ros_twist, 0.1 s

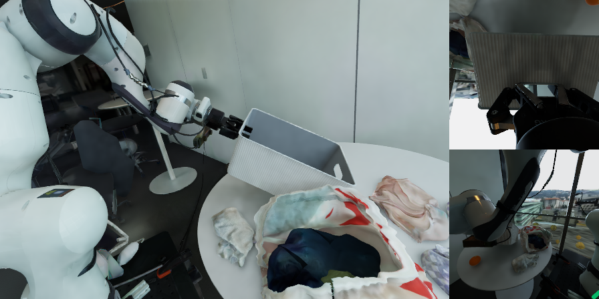R 579 270 268, 62 -59 -52, 69 72 1, 70. Camera 188 -392 556, 36 85 -40, 87 -46 -20

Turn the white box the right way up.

twist: {linear: {x: -0.004, y: -0.004, z: -0.150}, angular: {x: -0.25, y: -0.28, z: 0.01}}
gripper: {position: 0.088}
